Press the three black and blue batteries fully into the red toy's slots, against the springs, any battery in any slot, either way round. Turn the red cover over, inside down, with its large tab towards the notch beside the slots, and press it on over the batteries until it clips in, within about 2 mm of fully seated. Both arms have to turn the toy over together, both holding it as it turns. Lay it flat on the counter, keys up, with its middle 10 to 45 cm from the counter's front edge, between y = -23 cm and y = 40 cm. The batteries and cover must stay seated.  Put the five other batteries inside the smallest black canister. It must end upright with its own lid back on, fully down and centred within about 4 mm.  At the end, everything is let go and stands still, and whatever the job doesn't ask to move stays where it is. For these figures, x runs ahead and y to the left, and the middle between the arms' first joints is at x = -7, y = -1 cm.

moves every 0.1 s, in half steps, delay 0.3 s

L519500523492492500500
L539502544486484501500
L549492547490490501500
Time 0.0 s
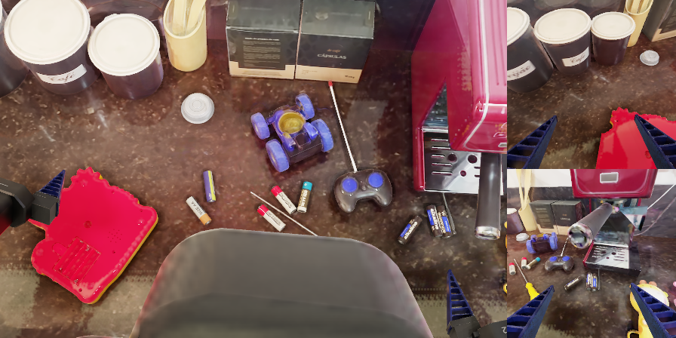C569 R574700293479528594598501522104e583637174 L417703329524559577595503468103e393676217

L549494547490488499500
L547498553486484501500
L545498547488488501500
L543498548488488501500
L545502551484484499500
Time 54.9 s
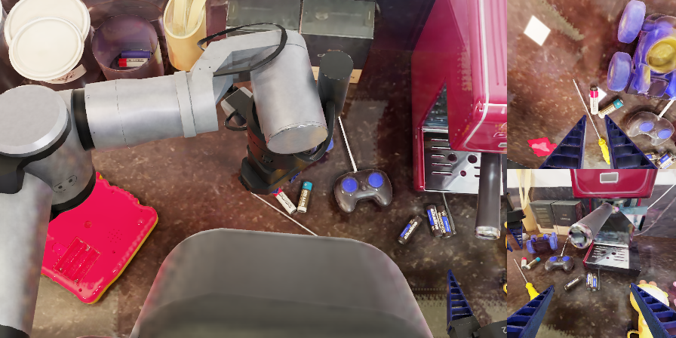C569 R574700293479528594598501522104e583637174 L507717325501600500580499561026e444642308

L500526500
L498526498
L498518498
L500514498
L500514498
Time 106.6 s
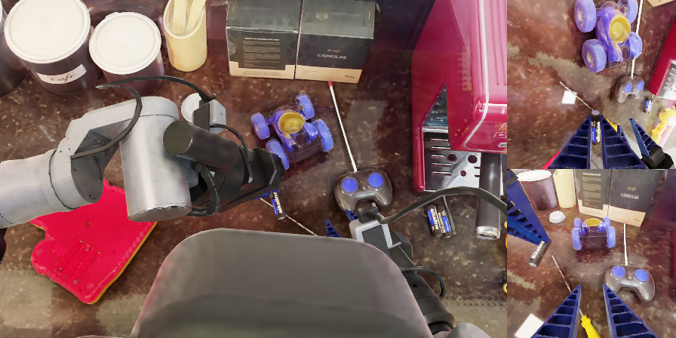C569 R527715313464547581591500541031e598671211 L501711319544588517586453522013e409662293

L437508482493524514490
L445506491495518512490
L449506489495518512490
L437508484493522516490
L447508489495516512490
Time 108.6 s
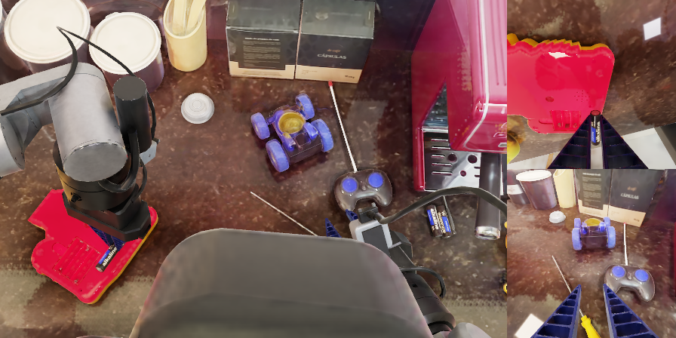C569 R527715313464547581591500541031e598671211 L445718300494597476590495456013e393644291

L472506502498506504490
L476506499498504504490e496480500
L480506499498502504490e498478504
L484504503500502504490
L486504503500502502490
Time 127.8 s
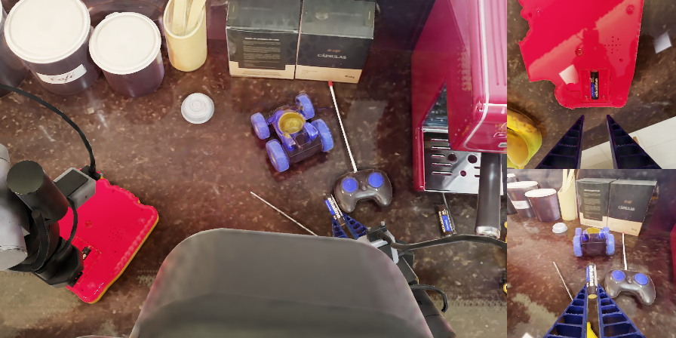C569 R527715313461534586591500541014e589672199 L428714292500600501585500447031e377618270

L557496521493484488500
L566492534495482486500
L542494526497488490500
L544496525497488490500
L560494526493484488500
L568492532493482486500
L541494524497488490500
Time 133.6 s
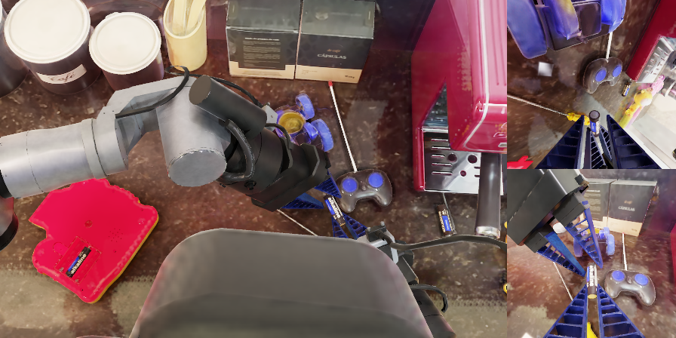C569 R527715313461534586591500541013e589672199 L525714319565576498573439531017e417657300

L500500502500500500488
L500498502500500500488
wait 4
R500500498500500500519
R500500498500500500519
R500500500500500500515
hold
hold
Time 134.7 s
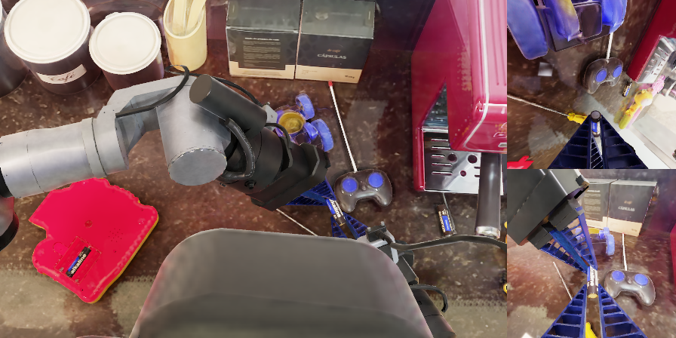C569 R527715313461534586591500541029e589672199 L525714319565576498573439531013e417656300

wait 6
L487476519
L476450539
L454462533506506506490
L436490502511514513490
L429502482509518515490
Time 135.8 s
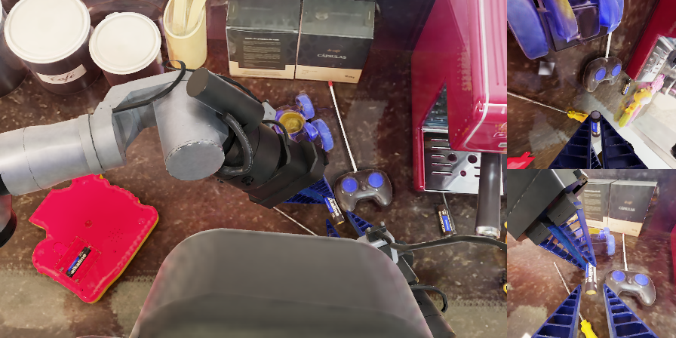C569 R527714313461534586591500541031e589672199 L523710322565576497573439531013e415654300

L433502480509518513490
L431504482509518513490
L431506478509518515490
L455504485505510510490e479500489
L455504485505512510490e479502487
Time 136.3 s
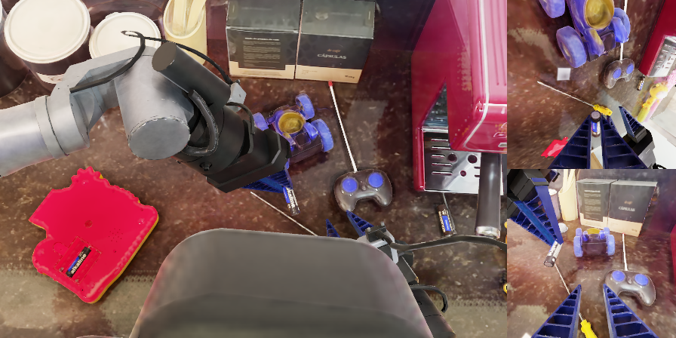C569 R527714313461534586591500541031e589672199 L506709321555584496583446514013e408648299

L441504481507516512490
L431504482509516513490
L457502487505510510490
L455504485505512510490
L439504482509518513490
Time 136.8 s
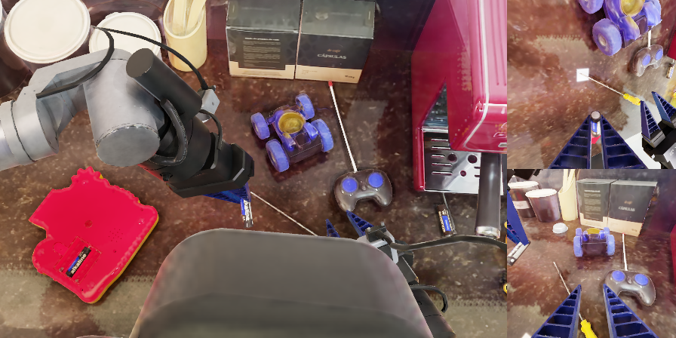C569 R527714313461534586591500541031e589672199 L490711317544589495590455499013e400645296

L427506480509518515490
L457504485505510510490
L455506485505510510490
L439506482507516514490
L427506480509518515490e468490472
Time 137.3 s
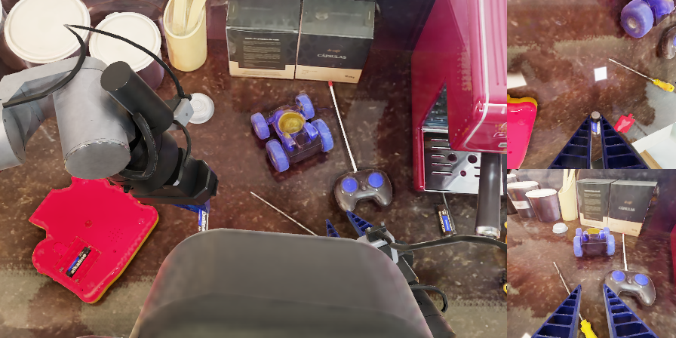C569 R527714313461534586591500541031e589672199 L477711313535594496593465486013e394640292

L455504487505512510490e481500481
L455504485505510510490
L441504483507514512490
L429506480509518515490
L455504485505512510490
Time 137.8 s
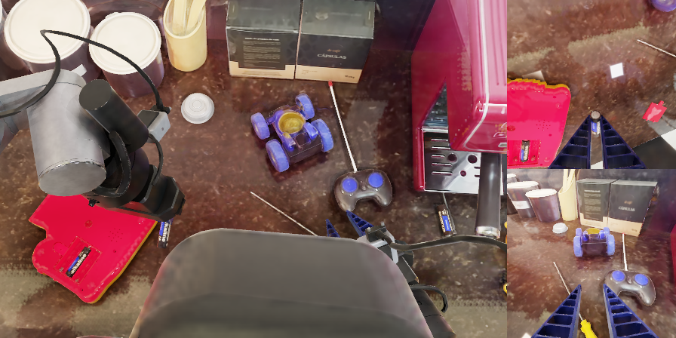C569 R527714313461534586591500541031e589672199 L463713310525597499593476472013e388637287

L455504483505512510490
L439506484507514512490
L433506480507516514490
L457504485505510510490
L467506490502506506490
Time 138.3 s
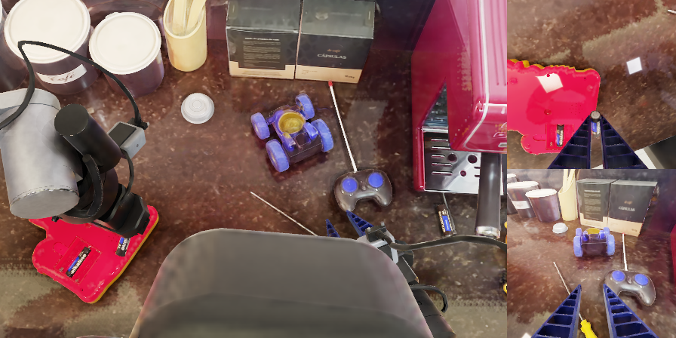C569 R527714313461534586591500541031e589672199 L448714306514599503590488459013e382632281

L466508496502506506490
L464510496502506506490
L472508496502506504490
L478506495
L484504497502502502490
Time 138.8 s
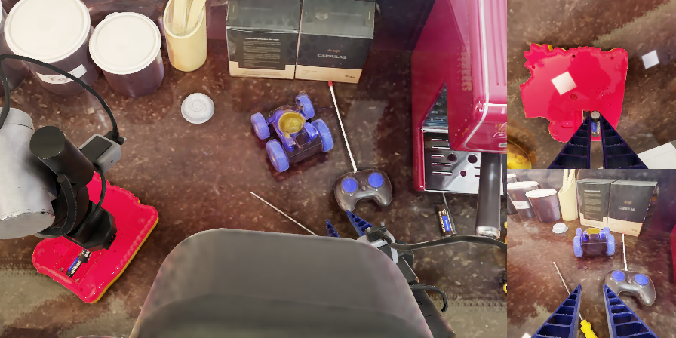C569 R527714313461534586591500541031e589672199 L438715305508600506587496451013e378628275

L486504497502502504490e495504490
L488504495e496506492
L490502497500502502490
L490502499
L490502499500504502490
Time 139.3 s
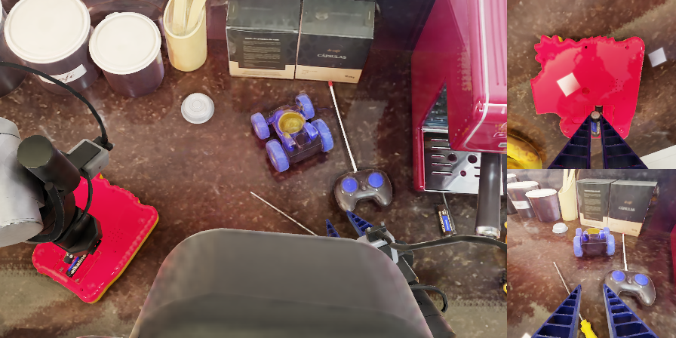C569 R527714313461534586591500541031e589672199 L433717304505600507586499449013e377627272

L492502498
L494500498
L498500500
hold
hold
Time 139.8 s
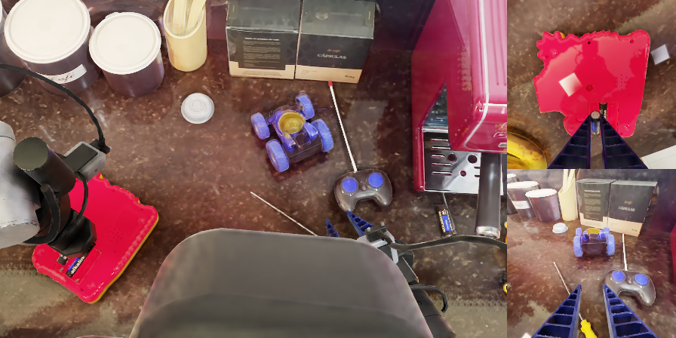C569 R527714313461534586591500541031e589672199 L431717304504600507585500447013e376627271

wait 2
L500504500
L500508500
L498512500
L500508500
L502508500
L502510502
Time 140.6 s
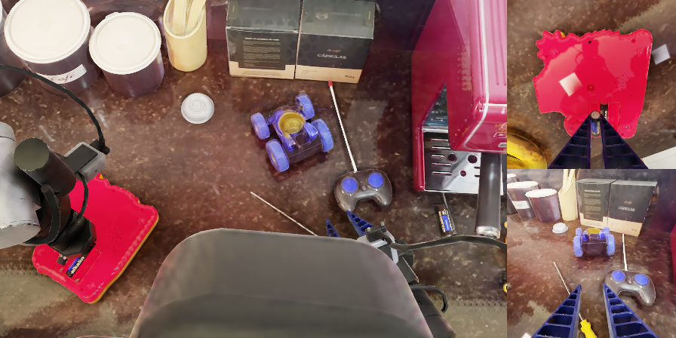C569 R527714313461534586591500541031e589672199 L431718304504600507585500447013e376627271

L500512502
L500508502
L500506498
L500508498
L498510496
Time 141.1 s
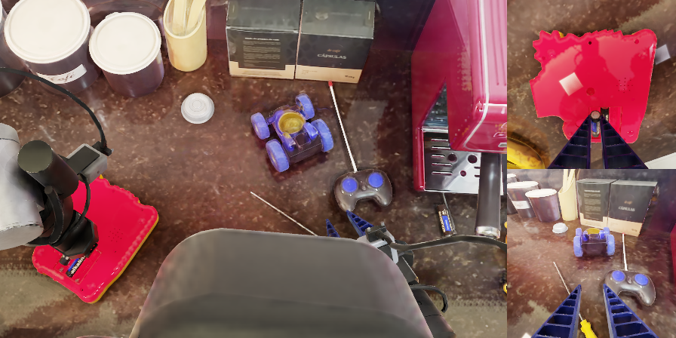C569 R527714313461534586591500541031e589672199 L431720304504600507585500448013e376629272

L500508496
L500504498
hold
hold
hold
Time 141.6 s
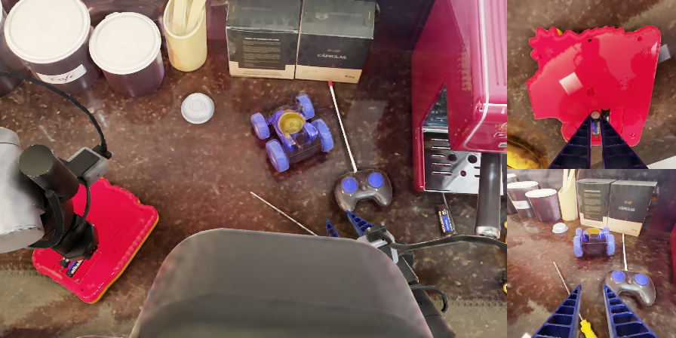C569 R527714313461534586591500541031e589672199 L431722304504600507585500448013e376629272

L500502500500500500514
L500502500500500500507
hold
hold
hold
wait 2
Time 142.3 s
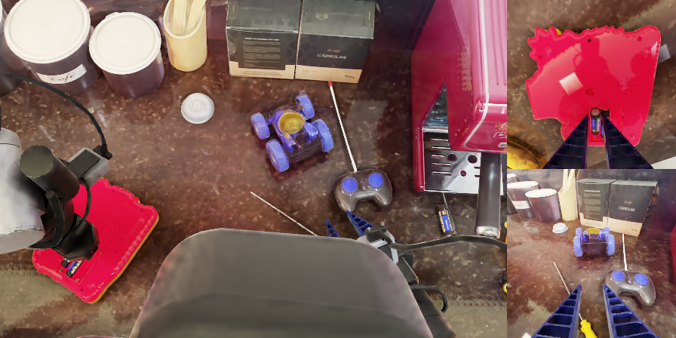C569 R527714313461534586591500541031e589672199 L431722304504600507585500447020e376629272

L500484500
L500470500
L502476506496500504488
L504490508490502507488
L507496512488502507495
L503498510494500504500
L500498506
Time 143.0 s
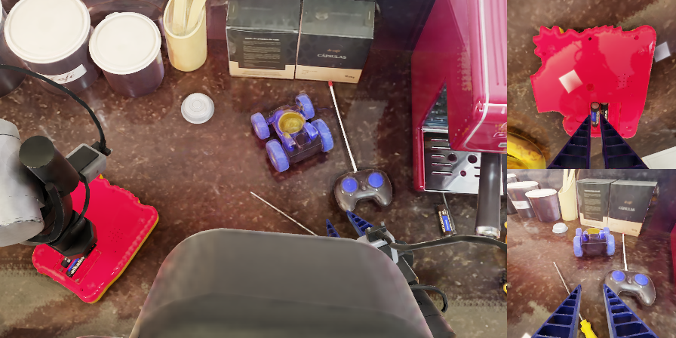C569 R527714313461534586591500541031e589672199 L432719304502600503585500448007e377629273

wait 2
L498502500
L498506498
L498510498
L500510498
L500508496
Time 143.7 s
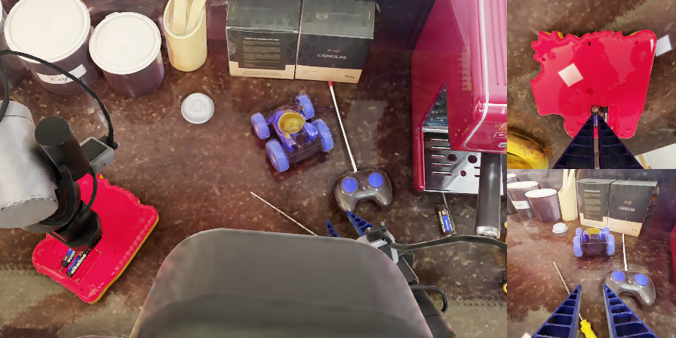C569 R527714313461534586591500541031e589672199 L432719305500600500585500448007e379631276

L498508494
L495510490
L493512488
L493510486
L493508484
